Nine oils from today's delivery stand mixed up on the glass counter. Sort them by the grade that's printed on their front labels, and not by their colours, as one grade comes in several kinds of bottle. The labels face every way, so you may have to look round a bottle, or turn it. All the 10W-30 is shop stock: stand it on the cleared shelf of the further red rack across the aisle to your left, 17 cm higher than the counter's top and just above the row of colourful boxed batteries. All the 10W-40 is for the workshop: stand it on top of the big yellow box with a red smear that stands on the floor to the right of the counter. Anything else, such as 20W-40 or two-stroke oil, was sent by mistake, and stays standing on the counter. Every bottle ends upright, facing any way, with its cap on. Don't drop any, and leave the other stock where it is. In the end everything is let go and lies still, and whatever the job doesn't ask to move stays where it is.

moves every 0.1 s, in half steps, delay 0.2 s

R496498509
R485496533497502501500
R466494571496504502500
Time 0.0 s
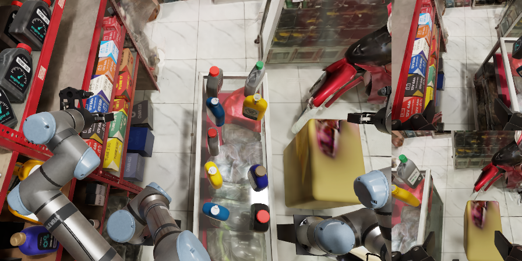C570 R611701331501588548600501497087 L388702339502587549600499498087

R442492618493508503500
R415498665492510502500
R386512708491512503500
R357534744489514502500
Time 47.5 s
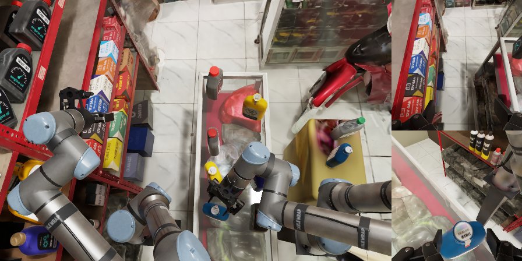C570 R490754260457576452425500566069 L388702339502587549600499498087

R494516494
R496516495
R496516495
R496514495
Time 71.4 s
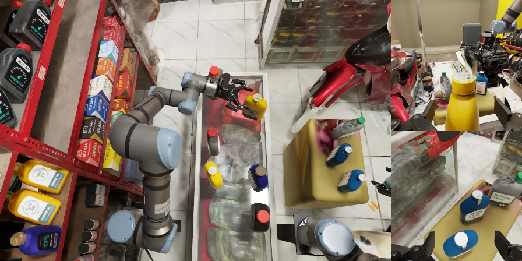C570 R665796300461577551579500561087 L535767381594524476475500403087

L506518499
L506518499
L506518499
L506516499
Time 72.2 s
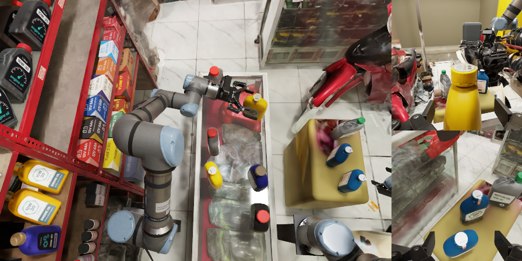C570 R665796300461577551579500561087 L536771380594524476475500403087

L503508499
L503508499
L503508499
L503508499
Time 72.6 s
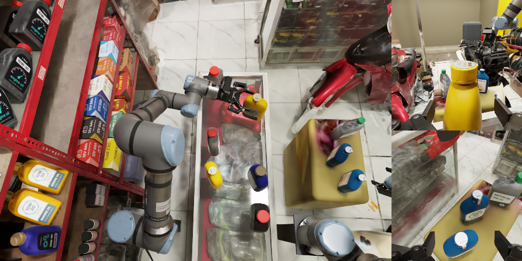C570 R665796300461577551579500561087 L536772380594524476475500403087

L503508499
L503508499
L503508499
L503508499
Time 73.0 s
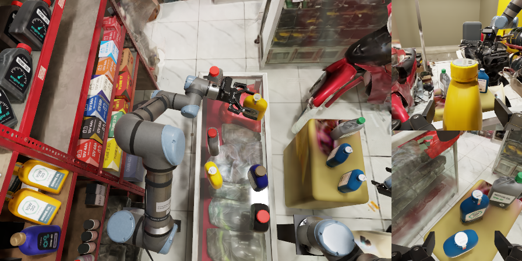C570 R665796300461577551579500561087 L537773380594524476475500403087

L503508499
L503508499
L503508499
L503506499
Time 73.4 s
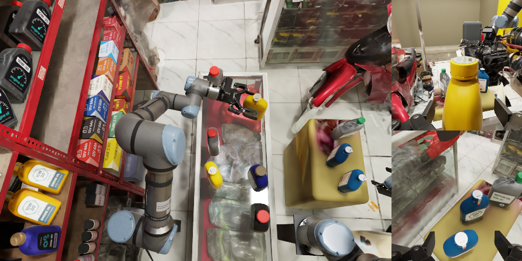C570 R665796300461577551579500561087 L537774380594524476475500403087

L503504499500500500460
L502502501500500500460
L502502501500500500460
hold
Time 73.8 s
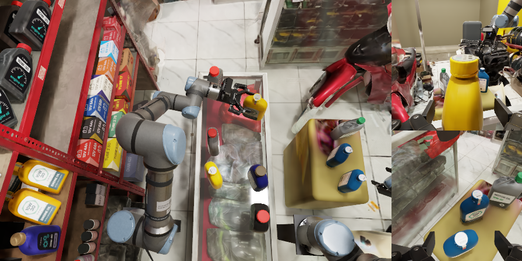C570 R665796300461577551579500561087 L537775380594524476475500403087

L500500500500500500460
L500498500500500500460
L499498502500500500460
L499498502500500500460
